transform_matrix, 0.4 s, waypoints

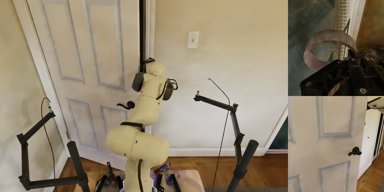R 768 124 228, 5 94 -34, 100 -4 4, 8. Camera -468 -16 887, 85 -2 -53, -3 -100 0
matrix: -0.028 0.998 0.052 0.768 0.346 -0.039 0.937 0.124 0.938 0.044 -0.344 0.228; gripper: 0.008

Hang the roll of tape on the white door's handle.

matrix: 0.000 0.998 0.066 0.779 0.368 -0.061 0.928 0.133 0.930 0.024 -0.367 0.177; gripper: 0.000
